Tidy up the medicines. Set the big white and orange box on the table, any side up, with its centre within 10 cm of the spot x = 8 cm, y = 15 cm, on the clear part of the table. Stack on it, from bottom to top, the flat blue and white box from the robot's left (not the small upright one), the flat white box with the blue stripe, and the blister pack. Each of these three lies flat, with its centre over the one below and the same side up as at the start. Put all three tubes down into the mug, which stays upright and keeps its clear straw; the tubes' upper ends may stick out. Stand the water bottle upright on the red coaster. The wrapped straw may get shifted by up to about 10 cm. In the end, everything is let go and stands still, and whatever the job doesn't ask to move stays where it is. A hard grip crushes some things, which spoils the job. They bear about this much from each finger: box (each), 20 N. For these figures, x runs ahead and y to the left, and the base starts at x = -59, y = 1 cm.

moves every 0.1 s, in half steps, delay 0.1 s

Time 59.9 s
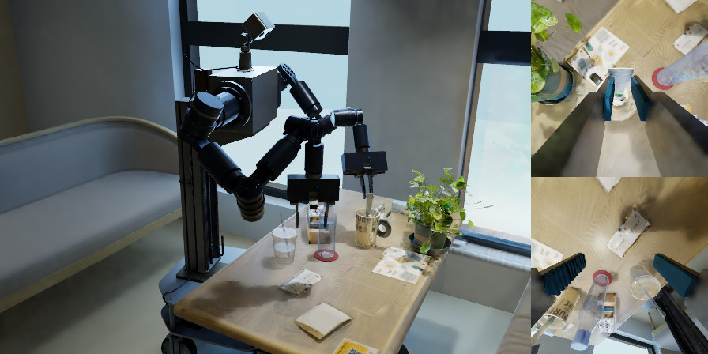C520 R540678615500600500400500500083e493636582 L599681677508584447401500486020e576633783 E500548

L494558513
L497548510
L497544510
L499536509e478528503
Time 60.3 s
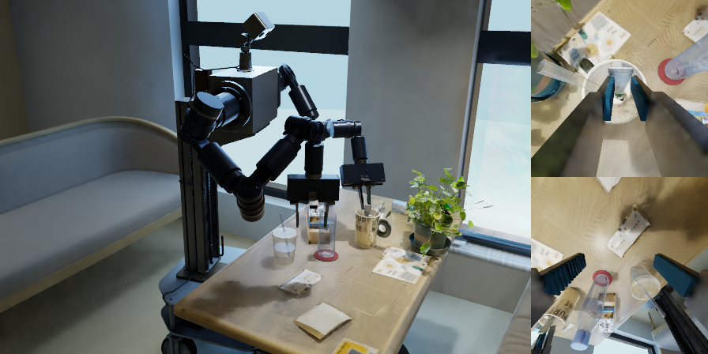C520 R540678615500600500400500500083e493636582 L598692679508584446401500486020e571642785 E500548

L499534509e475526502
L497518503
L498504501
hold
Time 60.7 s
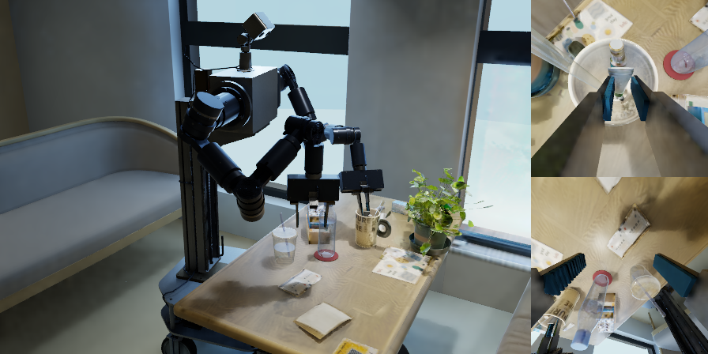C520 R540678615500600500400500500083e493636582 L598698681508584447401500486020e568646786 E500548

hold
L500498500500500500514
L500496500500500500508
L501474504
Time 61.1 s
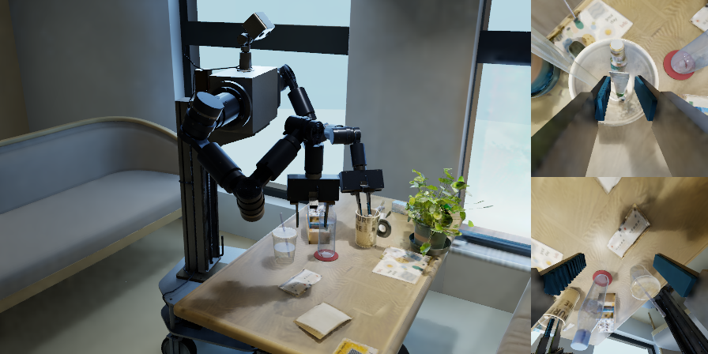C520 R540678615500600500400500500083e493636582 L598698681508584447401500486029e569646786 E500548

L504452505
L519452536502500506500
L532460567506498511500
L542490598514486523500e526492533
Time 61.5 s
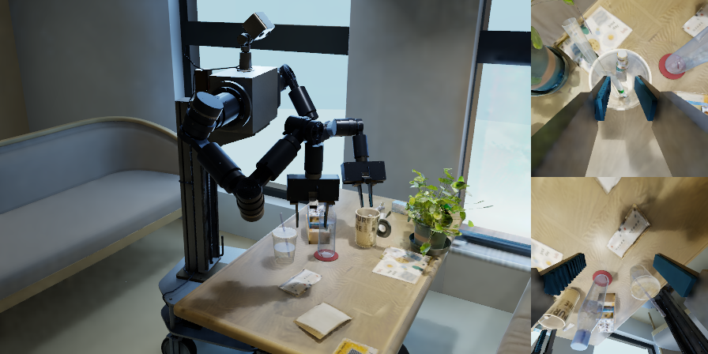C520 R540678615500600500400500500083e493636582 L600690686506585448401498486029e572644788 E500548

L547514613518476534500e526490531
L549526617521458543500
L548528615523442549500
L544528603525432548500
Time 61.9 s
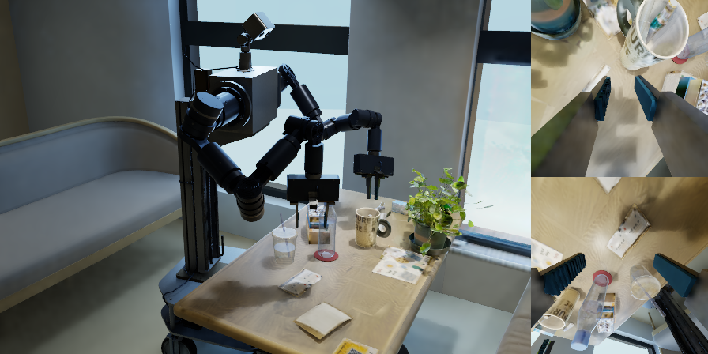C520 R540678615500600500400500500083e493636582 L610693709492591459412475460029e577641794 E500548

L541526594528428543500
L535522583526424540500
L533522577528420537500
L532522574529420535500
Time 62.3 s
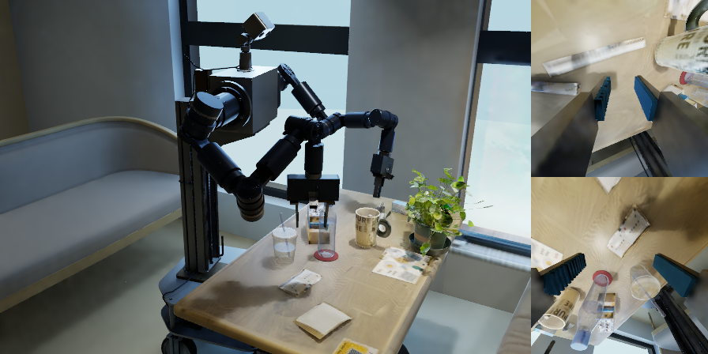C520 R540678615500600500400500500083e493636582 L618699728481593470460465416029e582636796 E500548

L534518573528420531500
L534518575527418529500
L536520579528416526500
L536522581526424521500
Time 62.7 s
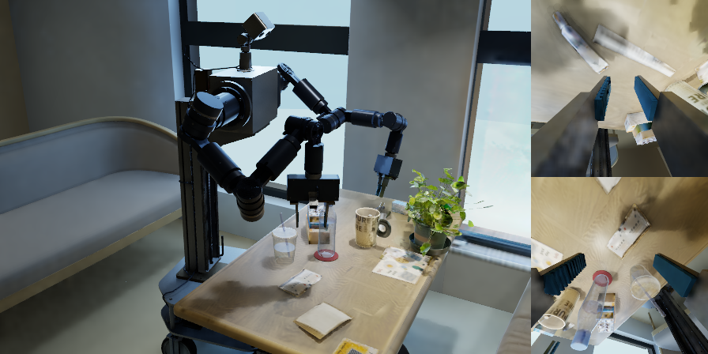C520 R540678615500600500400500500083e493636582 L625704745474594476526483405029e585630799 E500548

L536524581521432518500
L525526555512460511500
L516526528503486503500
L508514510
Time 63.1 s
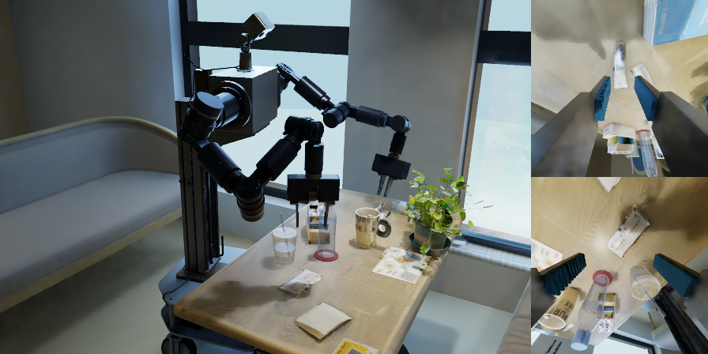C520 R541678615500600500400500500083e493636582 L631711759473594478562499422029e589625802 E500548

hold
hold
hold
hold
L499516503500500500509
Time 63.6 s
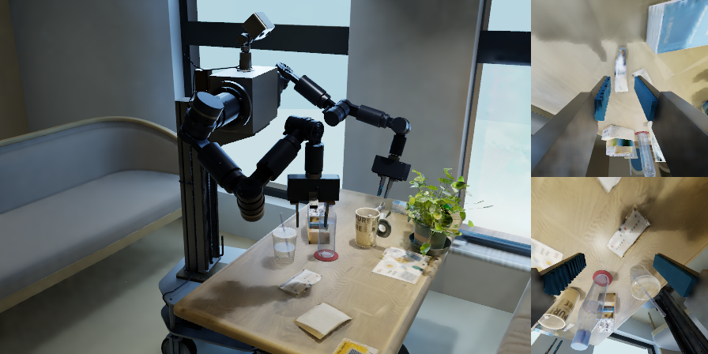C520 R541678615500600500400500500083e493636582 L631712760473594477563499423029e590623802 E500548

L499534503500498500509
L501538502
L503534501
R502504499 L501536502
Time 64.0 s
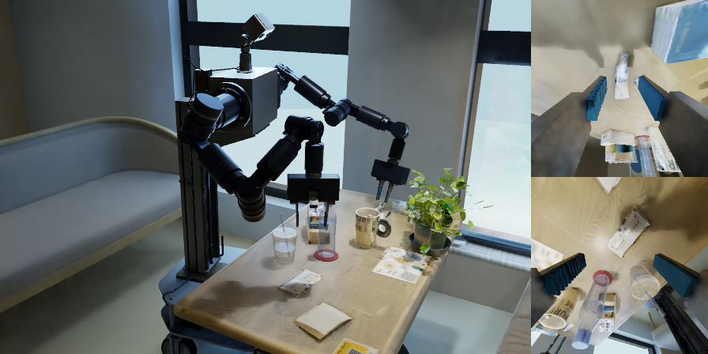C520 R540678614499600500400499500083e494637582 L631718760474594477564499423038e590623801 E500548

R500500500e513516502 L500534500e501530504
R500492500 L500528500
R500492500 L500528500
R500490500 L500514500
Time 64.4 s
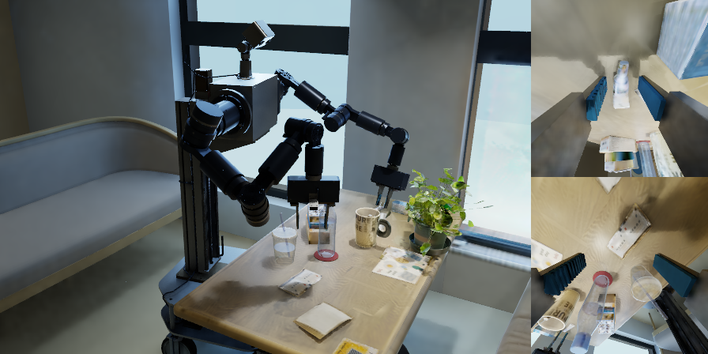C520 R541679614500600500400500500083e495640582 L631724760474594477564498423038e590628801 E500548

R500494500 L500508500
R500490500
R500490500
R500492500
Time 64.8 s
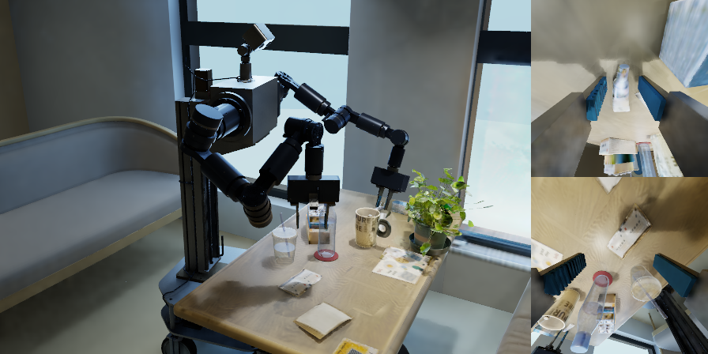C520 R541679614500600500400500500083e497641582 L631725760474594477564498423038e591630801 E500548

hold
hold
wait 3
L500504500
L500506500
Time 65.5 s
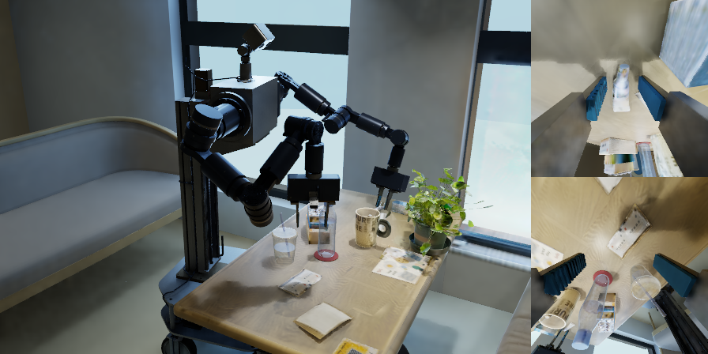C520 R541678614500600500400500500083e497641582 L631725760474594477564499423038e591630801 E500548

L500506500
L500506500
L500506500
L500506500
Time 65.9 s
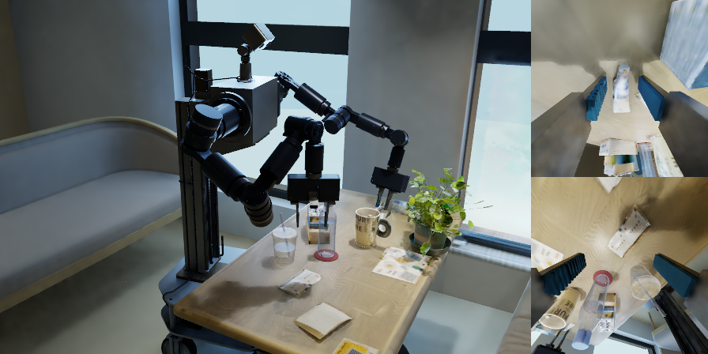C520 R541678614500600500400500500083e497641582 L631726760474594477564498423038e591630801 E500548

L502504499
hold
hold
hold
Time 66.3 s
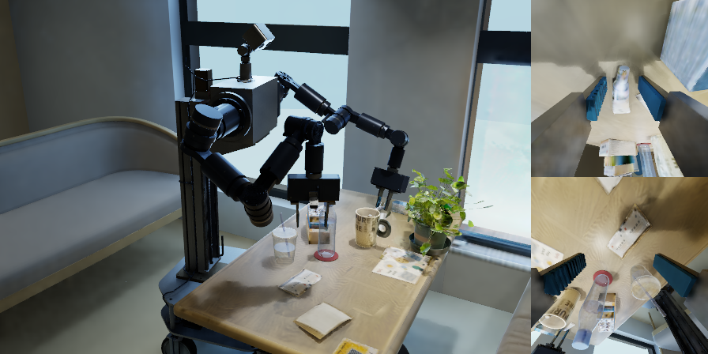C520 R541678614500600500400500500083e497641582 L631726760474594477564498423038e591630802 E500548

L500502500501500502495
L500502500501500502495
R500504500e494500500 L500504500500500500492
Re494492500 L500500500500500500492
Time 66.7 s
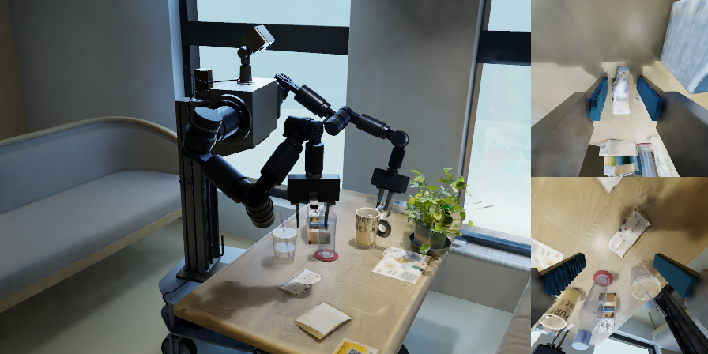C520 R541678615500600500400500500083e498642582 L631726760474594477564499423033e591631802 E500548

L500498500500500500492
L500498500500500500492
L500500500500500500492
L500500500500500500492
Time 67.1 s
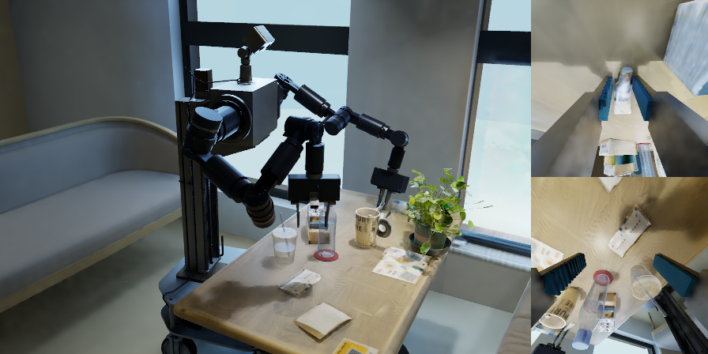C520 R541678615500600501400500500083e498641582 L631726760474594477564499423023e591631802 E500548

L500500500500500500492
L500500500500500500492
L500500500500500500495
L502498499499500498506
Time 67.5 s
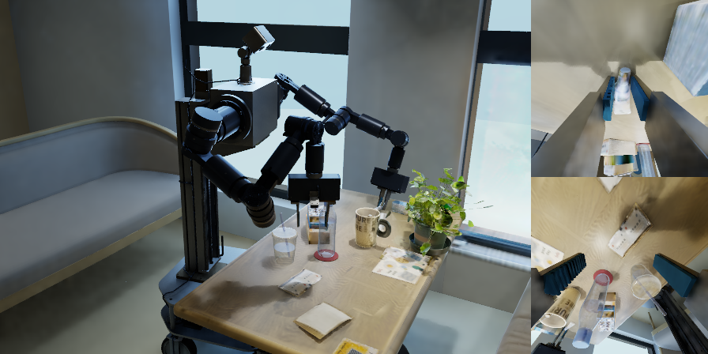C520 R541678615500600501400500499083e498641582 L631726760474594477564499423019e591630801 E500548

L499478496
L495456491
L489438468494508496500e479554537
L492446463492510494500e469632572
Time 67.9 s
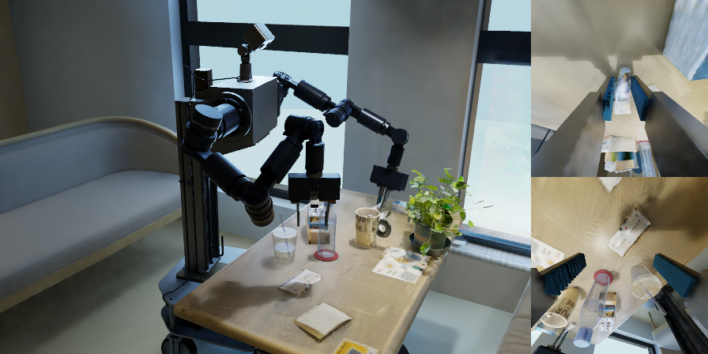C520 R541677615500600501400500500083e497640582 L630722759474594476564498423019e591624799 E500548

L480438448486518490500e462686587
R500506500e501518510 L432430413468546481500e447688579
R500508500e502522512 L398420389457568473500e442656558
R499510503 L403418390448578459500e441622544
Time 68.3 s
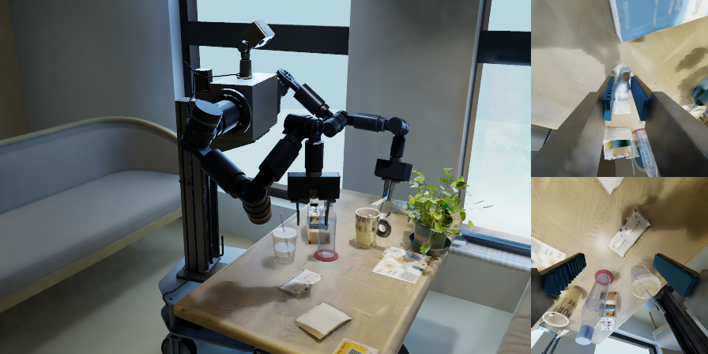C520 R541676614500600500400500500083e496638582 L632710748481593467553482417019e586639805 E500548

R500504500 L426426403448574452500e450588532
L452442423457558454500
L465446429460550452500
L468448431463548447500
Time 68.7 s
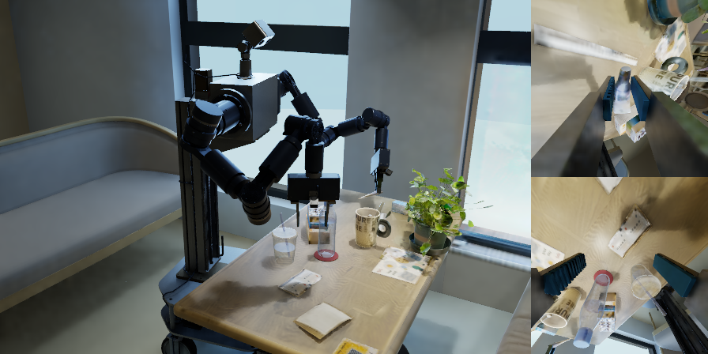C520 R541677615500600500400500500083e496639582 L619695729490582444494443418019e576656812 E500548

L470446430465546442500
L468446431467544440500
L468446431468542437500
L466446427471536434500
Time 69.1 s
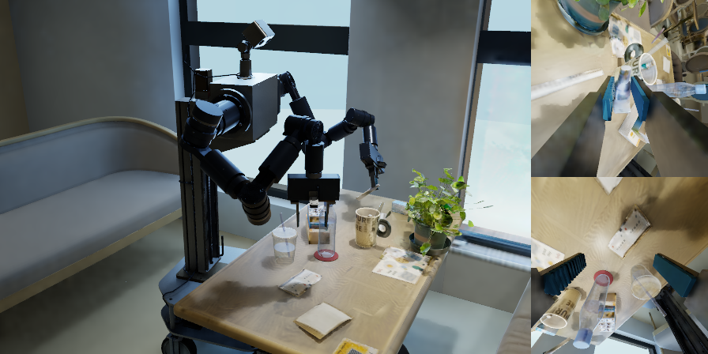C520 R541677614500600500400500500083e496639582 L612683713501567425441440446020e570664815 E500548

L466442425474532431500
L464440419476530430500
L462440414478526431500
L465462423484516446500
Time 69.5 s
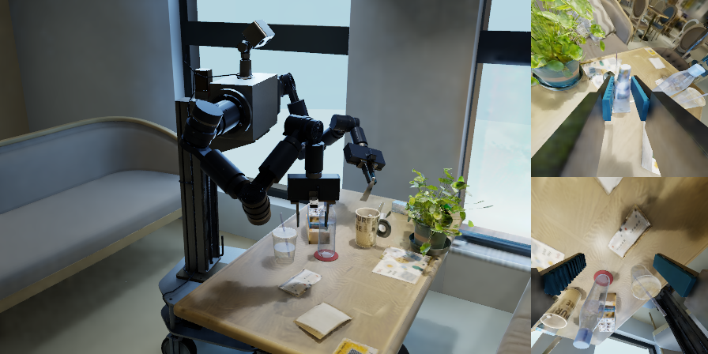C520 R541677614500600500400500500083e496639582 L605671697512548413407474473020e563669815 E500548

L472482436489510462500
L483510463493508475500
L493526486497504484500
L499520498500500494500e486514503
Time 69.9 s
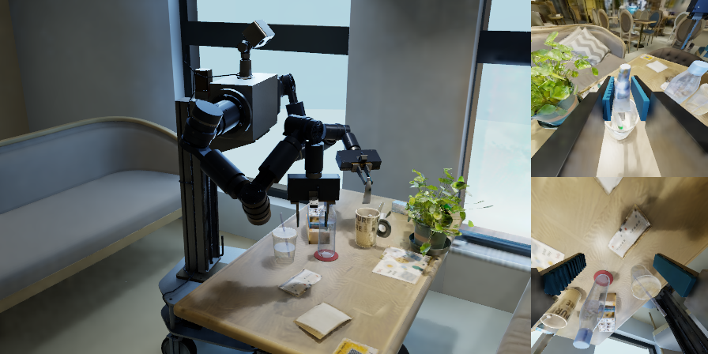C520 R541677614500600500400500500083e496639582 L600668686516537408402498482020e559672811 E500548

L500504500
hold
hold
hold
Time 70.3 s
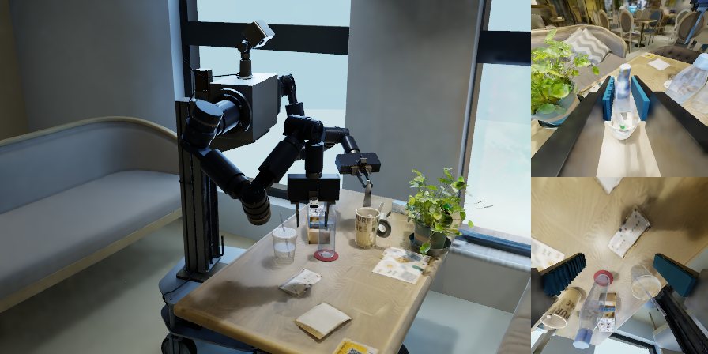C520 R541677614500600500400500500083e496639582 L600671686517537408402500482020e556673813 E500548

L496512512490500497500
L493524523480500496500
L495550516487500500500
L497566503
L497558499
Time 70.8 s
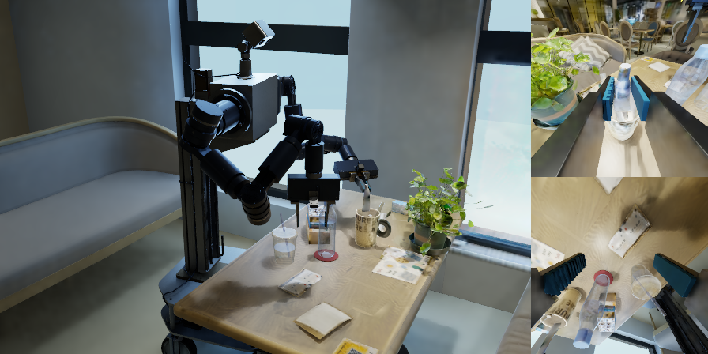C520 R541677614500600500400500500083e496639582 L599678688518528406402501482020e552676819 E500548

L499550498
L499540498
L499534498
L499528498
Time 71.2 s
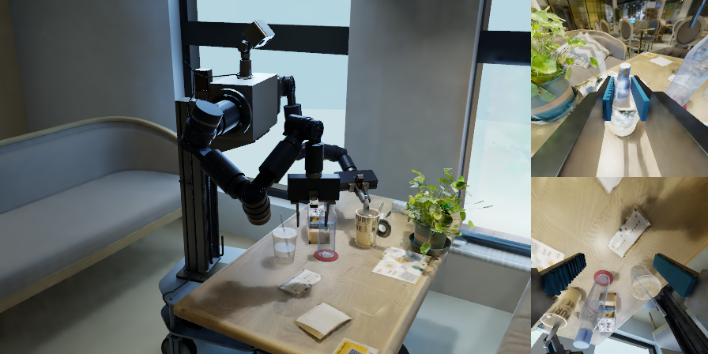C520 R541677614500600500400500500083e496639582 L599688688518528406402500482020e551677821 E500548

L499528498
L502514499
hold
hold
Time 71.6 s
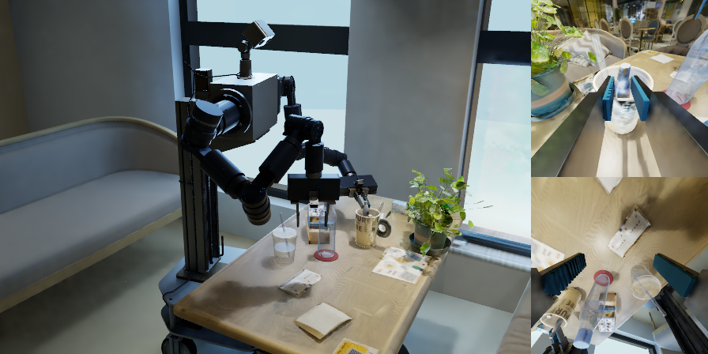C520 R541677614500600500400500500083e496639582 L599692688518528406402500482020e551677822 E500548

hold
L500498500500500500514
L500496500500500500509
L498480501
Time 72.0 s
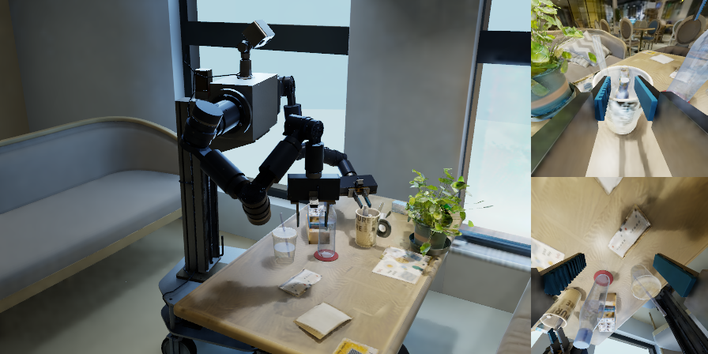C520 R541677614500600500400500500083e496639582 L599692688518528406402500482029e551677822 E500548

L499466503
L497450522
L495440540
L492454551
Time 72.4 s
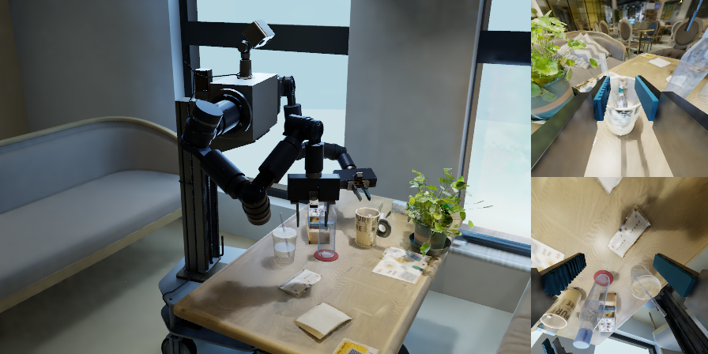C520 R541677614500600500400500500083e496639582 L598684691517528405402500482030e551677823 E500548

L490464556
L492478545
L496488531
L497496516
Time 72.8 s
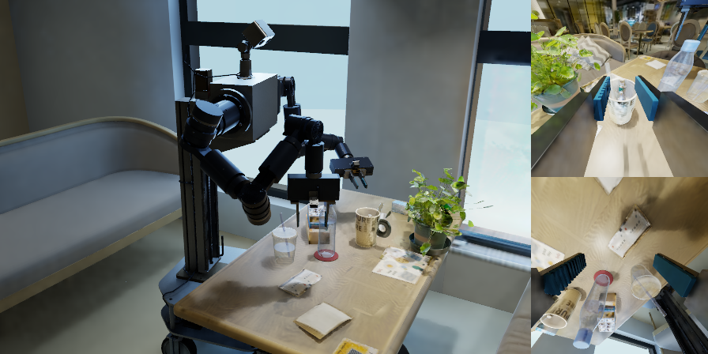C520 R541677614500600500400500500083e496639582 L596677700517528405402500482030e550678830 E500548

L499498504
hold
hold
hold
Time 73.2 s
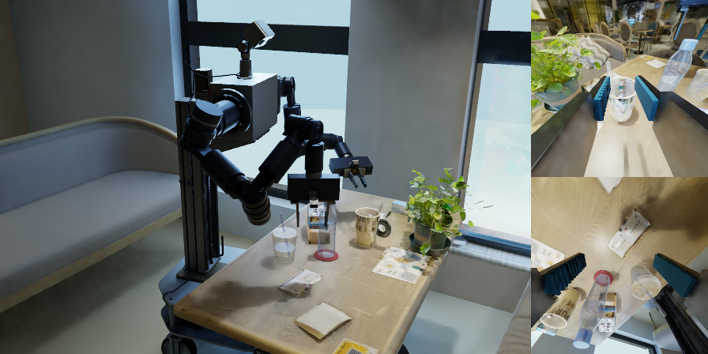C520 R541677614500600500400500500083e496639582 L596677702517528406402501482030e549678832 E500548

hold
hold
hold
hold
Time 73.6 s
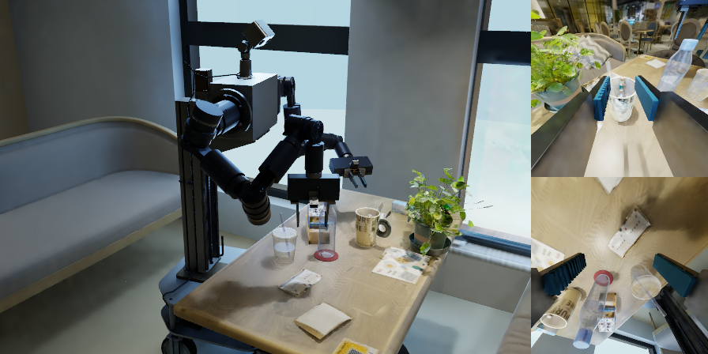C520 R541677614500600500400500500083e496639582 L596677702517528406402500482030e549678832 E500548

hold
hold
hold
hold
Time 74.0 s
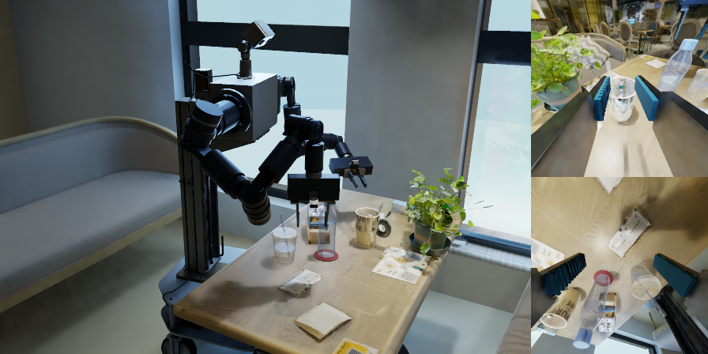C520 R541677614500600500400500500082e496639582 L596677702517528406402500482030e549678832 E500548

hold
hold
hold
hold
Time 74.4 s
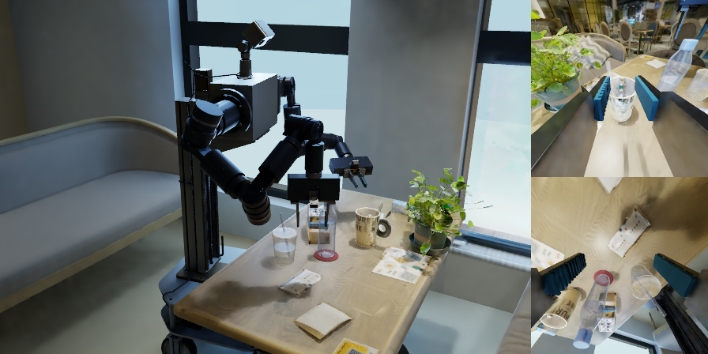C520 R541677614500600500400500500082e496639582 L596677702517528406402500482029e549678832 E500548

done
